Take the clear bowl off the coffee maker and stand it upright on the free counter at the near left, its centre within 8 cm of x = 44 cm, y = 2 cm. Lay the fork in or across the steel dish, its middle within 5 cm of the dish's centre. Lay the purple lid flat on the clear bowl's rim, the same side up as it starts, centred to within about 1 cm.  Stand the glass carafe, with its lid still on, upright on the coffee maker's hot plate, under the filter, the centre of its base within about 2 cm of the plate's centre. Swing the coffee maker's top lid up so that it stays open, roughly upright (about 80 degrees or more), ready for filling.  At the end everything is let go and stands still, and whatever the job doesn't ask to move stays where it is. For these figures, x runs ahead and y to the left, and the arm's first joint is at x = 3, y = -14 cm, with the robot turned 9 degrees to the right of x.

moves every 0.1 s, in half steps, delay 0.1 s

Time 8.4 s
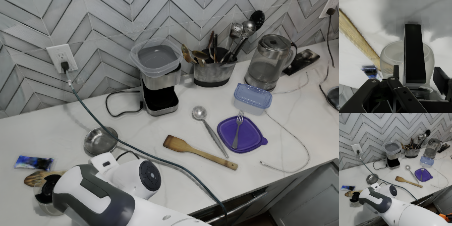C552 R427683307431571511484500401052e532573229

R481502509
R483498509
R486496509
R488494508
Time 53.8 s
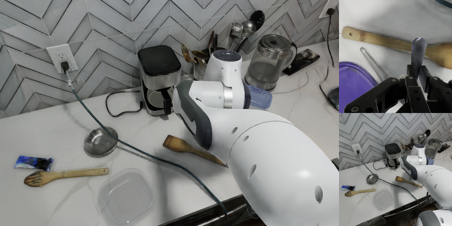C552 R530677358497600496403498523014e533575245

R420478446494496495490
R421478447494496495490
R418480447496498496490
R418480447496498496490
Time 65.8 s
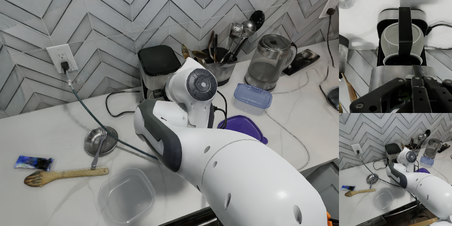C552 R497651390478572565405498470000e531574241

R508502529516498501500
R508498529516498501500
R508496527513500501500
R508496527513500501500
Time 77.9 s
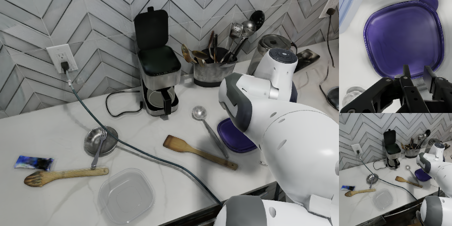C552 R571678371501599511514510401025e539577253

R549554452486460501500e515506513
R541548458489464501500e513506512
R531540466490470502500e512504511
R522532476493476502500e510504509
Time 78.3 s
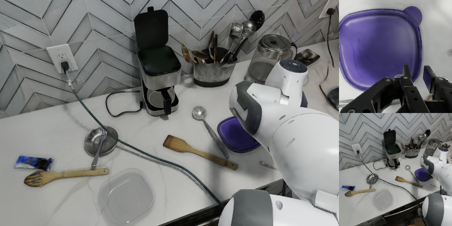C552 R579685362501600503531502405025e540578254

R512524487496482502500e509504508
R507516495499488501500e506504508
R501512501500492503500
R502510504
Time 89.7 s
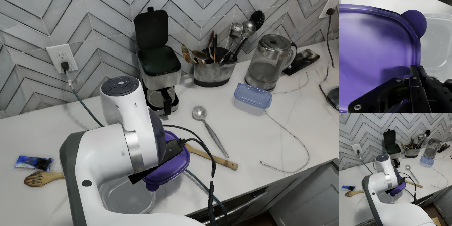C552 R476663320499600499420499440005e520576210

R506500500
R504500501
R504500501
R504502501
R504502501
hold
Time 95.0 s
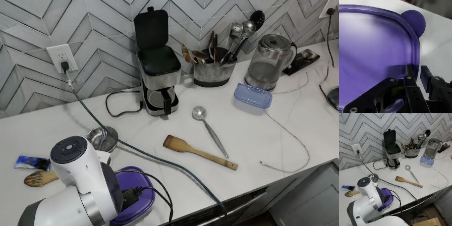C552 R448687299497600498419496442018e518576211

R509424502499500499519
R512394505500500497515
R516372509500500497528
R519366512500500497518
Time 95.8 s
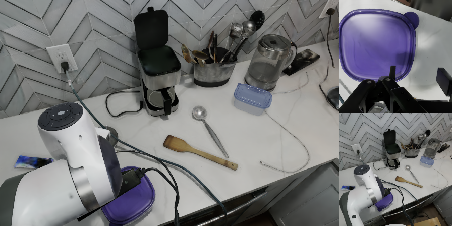C552 R451661301495600499419495442061e520578203

R510490504497498494500
R509496502498498493500
R507496504498500493500
R506496505
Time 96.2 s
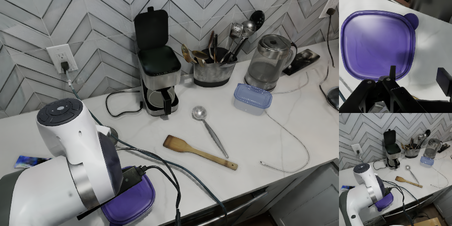C552 R452660301495600498419495442061e521578202

R503496506
R500498506
R497502506
R496504504
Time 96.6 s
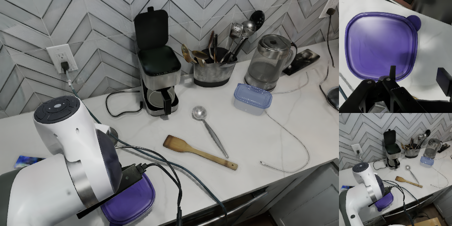C552 R453659301497600498419497441061e520578203

R496504502
hold
hold
hold
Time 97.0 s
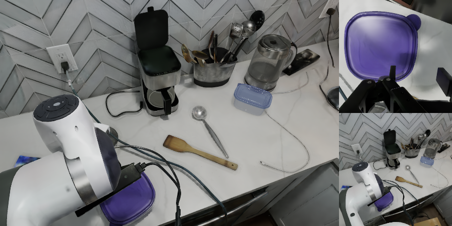C552 R452659302498600497419497442061e520577204

hold
hold
hold
hold
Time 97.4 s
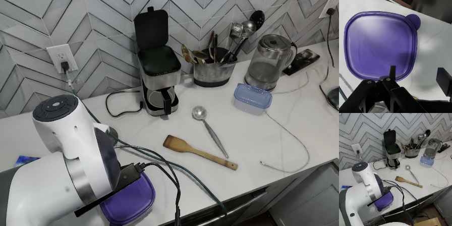C552 R452659302498600497419497442061e520577204

hold
hold
hold
hold
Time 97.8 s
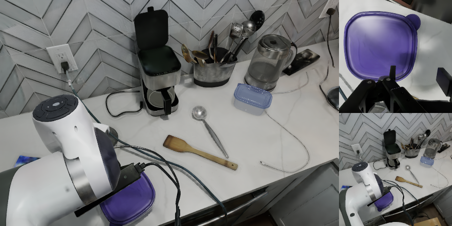C552 R452659302498600497419497442061e520577204

hold
hold
hold
hold
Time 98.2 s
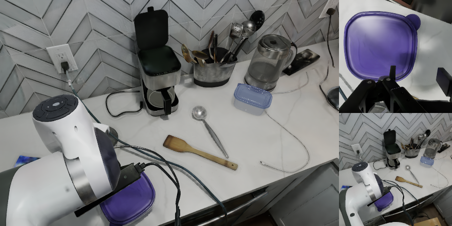C552 R452659302498600497419497442061e520577204

done
